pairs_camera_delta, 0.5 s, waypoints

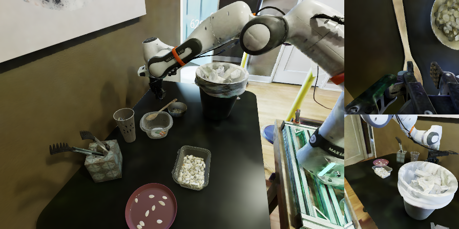R -79 -95 996, 6 71 70, 64 51 -57, 31. Camera 655, -3 -79 -61

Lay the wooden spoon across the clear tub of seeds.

position x=-10 y=+15 z=+42 rotation rx=+1.4 ry=-9.8 rz=-6.5 grip=-1
